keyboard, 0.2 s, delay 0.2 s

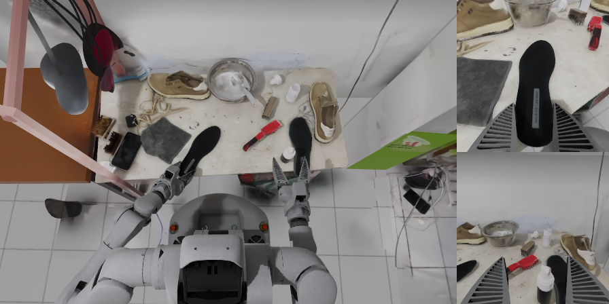R 238 1082 300, 0 34 94, 100 -3 1, 101. L -162 1283 322, 33 71 62, 88 0 -47, 63. Camera 1302, 1 96 29, 100 -1 0

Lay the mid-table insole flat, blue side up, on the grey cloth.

R> a10 f2 w4 k1 q1 j6 L> d1 r22 k1 q1 l3 x32
